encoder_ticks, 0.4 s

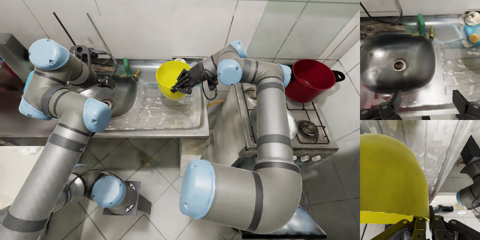R joints 79 -99 103 -75 -42 65, 412 8 1006, -9 75 -66, -99 -11 1, 7. L joints 71 -125 112 -100 -82 -17, 374 303 1053, 44 -1 -90, -1 -100 1, 88. Camera -100 -21 1642, 49 0 -87, 3 -100 2
2950,921,3217,1198,1565,2789,7,2851,625,3317,911,1121,1851,88

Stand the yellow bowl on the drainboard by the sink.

3056,1028,3186,1085,1609,2844,0,2851,625,3317,911,1121,1851,88
